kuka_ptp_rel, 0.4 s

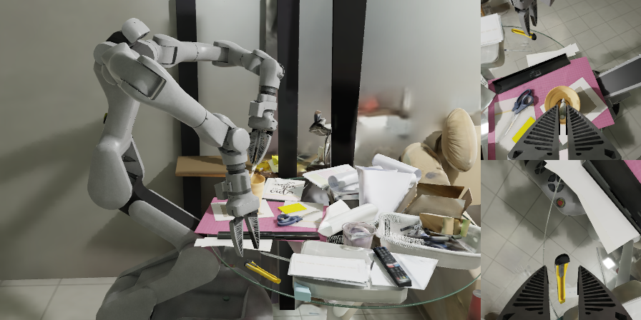R joints 49 -69 -156 -124 -21 -11 54, 416 -342 61, 16 -14 -98, 66 75 0, 56. L joints -8 55 81 -120 -23 40 -72, 408 44 203, -14 -38 -92, -94 34 0, 12. Camera 541 -1764 865, -10 93 -34, 99 10 0

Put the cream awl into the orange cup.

R: GRIP(55.9)
L: PTP_REL {A1 -2.29, A2 -7.49, A3 5.28, A4 -3.04, A5 5.97, A6 11.63, A7 1.63}
L: GRIP(0.0)
